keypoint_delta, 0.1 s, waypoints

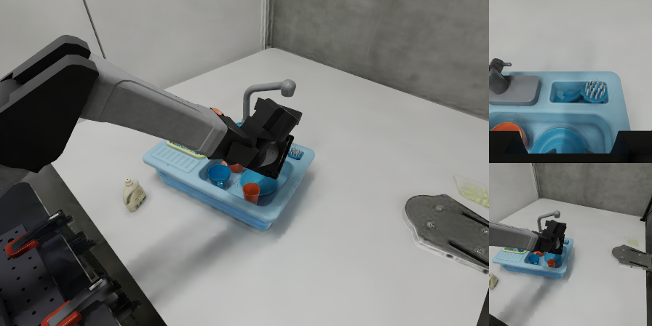R 57 457 477, 32 60 73, 88 9 -46, 33. Camera 568, 0 68 73, 100 0 0

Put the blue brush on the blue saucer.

R516494517531452523548444504
